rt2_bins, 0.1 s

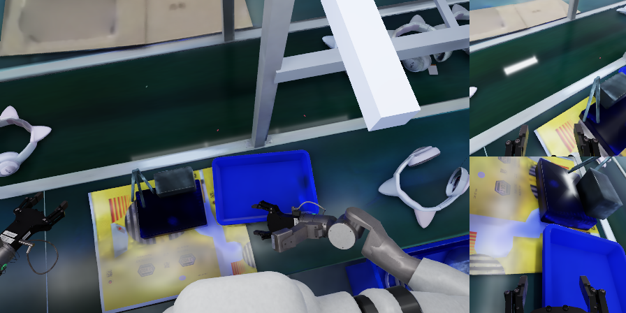R 254 -106 60, 35 76 -55, 90 -10 43, 69. L 369 388 246, 72 -47 -52, -52 -85 5, 62. Camera 107 -9 1072, 32 -7 -94, -20 -98 0

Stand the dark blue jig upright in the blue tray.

0 137 139 138 129 133 128 1 129 119 119 123 127 122 34
